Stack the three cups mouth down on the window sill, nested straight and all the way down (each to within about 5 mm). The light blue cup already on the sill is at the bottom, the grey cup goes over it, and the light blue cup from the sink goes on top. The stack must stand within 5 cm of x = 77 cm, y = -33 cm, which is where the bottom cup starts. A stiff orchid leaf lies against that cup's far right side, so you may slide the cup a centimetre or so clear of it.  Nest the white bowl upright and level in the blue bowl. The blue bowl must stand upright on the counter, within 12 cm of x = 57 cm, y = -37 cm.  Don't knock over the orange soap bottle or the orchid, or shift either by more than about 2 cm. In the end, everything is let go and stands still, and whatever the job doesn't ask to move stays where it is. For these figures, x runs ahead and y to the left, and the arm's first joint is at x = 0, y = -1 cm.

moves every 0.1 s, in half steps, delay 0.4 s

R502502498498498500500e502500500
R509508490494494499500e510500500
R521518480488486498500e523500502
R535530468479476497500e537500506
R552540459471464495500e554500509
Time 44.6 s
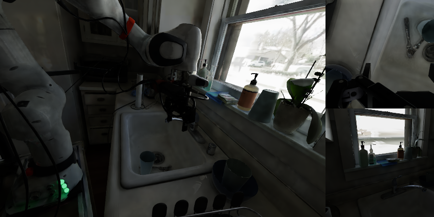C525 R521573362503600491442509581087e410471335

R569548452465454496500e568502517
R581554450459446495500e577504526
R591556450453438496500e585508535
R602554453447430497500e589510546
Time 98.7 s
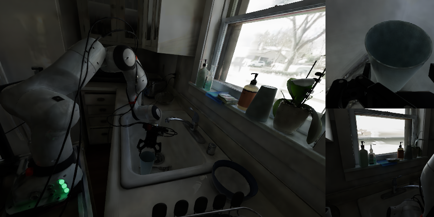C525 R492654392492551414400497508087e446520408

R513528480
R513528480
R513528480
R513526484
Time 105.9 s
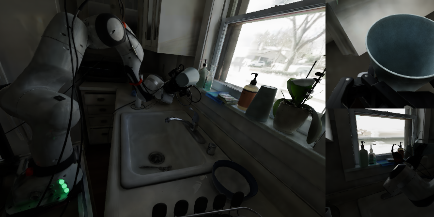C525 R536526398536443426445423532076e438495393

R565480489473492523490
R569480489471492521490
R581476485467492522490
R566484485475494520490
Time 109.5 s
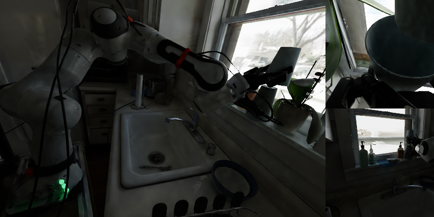C525 R615504380583445508490499599076e450502393

R503502520
R501500508
hold
R498498490
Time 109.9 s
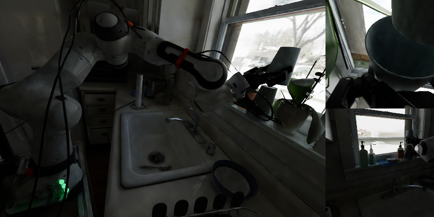C525 R616504383584446509490500599076e450505396

R498498490
R497498492
R497500494
R497502494
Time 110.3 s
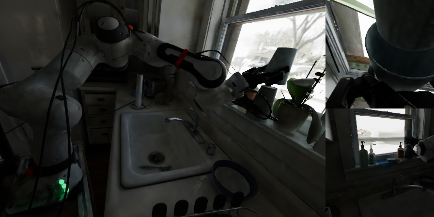C525 R616505385584446510489501599076e450507397

R497502494
R497502496
R497500496
hold
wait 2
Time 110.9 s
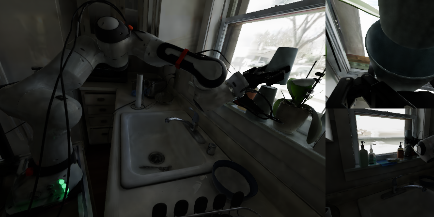C525 R616505384584446509489501599076e450507397

hold
hold
hold
hold
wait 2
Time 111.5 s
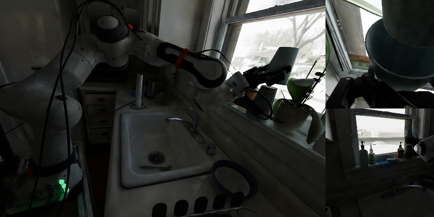C525 R616504383584446509489500599076e450506397

hold
R498518500
R496536501
R496552501e504552536
R498558498e505568544
R498560500
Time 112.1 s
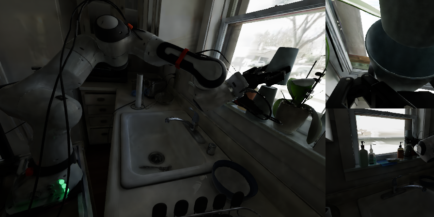C525 R616505383584446509489499599076e450507397

R499562506
R499560508499496494490
R501560506499496494490e509584543
R501560504499496496490e511586541
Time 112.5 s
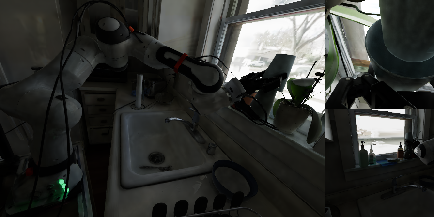C525 R615513382585448507491499600076e450509399

R502560502499496494490
R501558504499496494490
R501554504499496494490
R503542504499496494490
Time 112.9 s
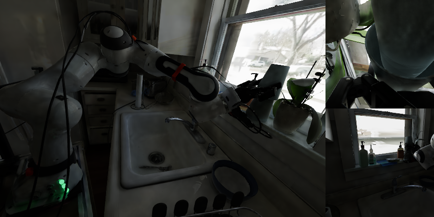C525 R615522383585448507491499600076e451516402

R504536499499496496490e510562521
R506530497501496496490e509560519
R505526495501496496490
R506524497501496496490
